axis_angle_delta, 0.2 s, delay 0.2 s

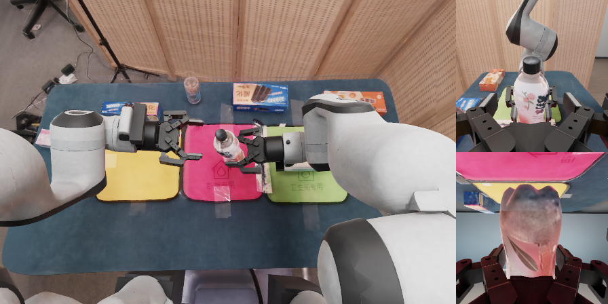R 439 25 159, -8 97 -22, -100 -8 1, 61. L 433 103 257, 9 -98 -18, -100 -9 0, 85. Camera 193 17 838, 34 2 -94, 8 -100 1

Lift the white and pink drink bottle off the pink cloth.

right position: 0.4 -0.1 1.2; rotation: 0.99 -0.12 0.03 2.4; gripper: 2.1
left position: 0.0 0.0 0.0; gripper: 8.5
